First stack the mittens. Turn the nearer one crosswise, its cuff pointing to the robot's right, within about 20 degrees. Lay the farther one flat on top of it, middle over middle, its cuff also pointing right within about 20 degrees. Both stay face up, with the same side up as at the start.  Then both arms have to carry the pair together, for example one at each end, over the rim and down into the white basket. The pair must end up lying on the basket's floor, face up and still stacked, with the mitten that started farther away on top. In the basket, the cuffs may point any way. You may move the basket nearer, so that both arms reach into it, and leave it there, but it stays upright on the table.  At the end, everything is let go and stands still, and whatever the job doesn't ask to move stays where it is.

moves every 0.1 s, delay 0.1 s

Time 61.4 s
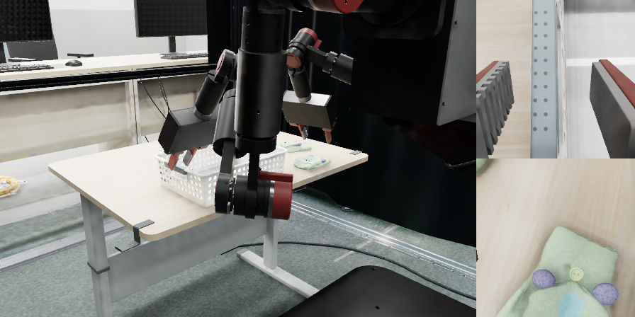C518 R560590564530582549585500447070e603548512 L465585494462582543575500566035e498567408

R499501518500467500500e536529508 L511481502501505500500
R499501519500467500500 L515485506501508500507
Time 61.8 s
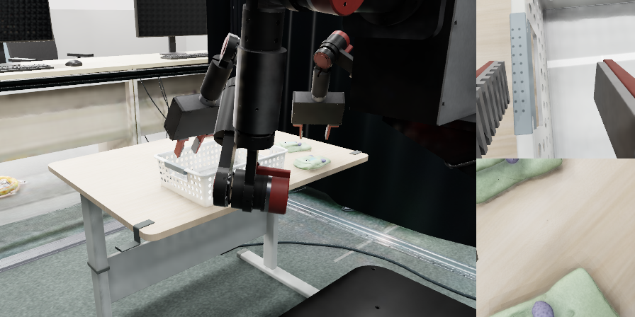C518 R558590571503582557600500496070e617560515 L471578496466582547581500559040e498566412

R499501518500466501500 L523496516501513501505
R499501518500467501500 L523498516501513500508
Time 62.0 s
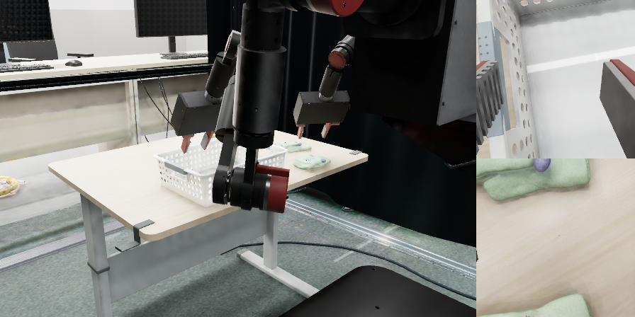C518 R557590576484582555596500529070e627565520 L476576500471581551587500549046e497566413

R499501518500467500500 L522498516501513500506
R499501518500467500500 L523498516501513501508
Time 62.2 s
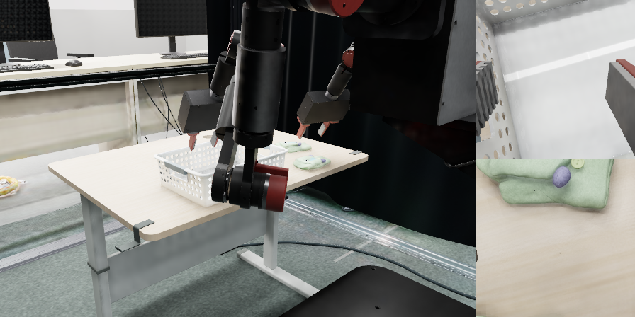C518 R556590578474582551589500546070e633566524 L480576503475581554590500543051e497566414

R499500519500467501500 L523498517501513501505
R499500519500467501500 L523498516501513500508
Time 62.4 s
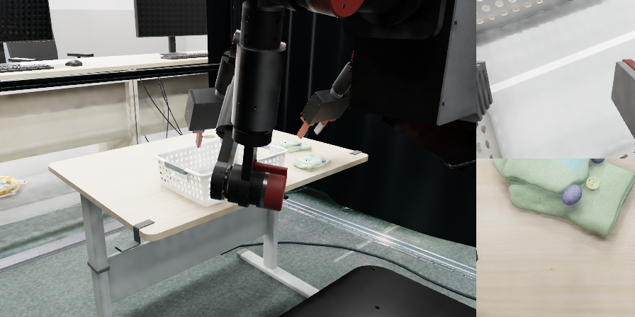C518 R556590581462582542574500568070e640567531 L485576507480580556594500534056e497565415

R500500518500467500500 L522497515501512500506
R499500518500467500500 L520498514501511500506
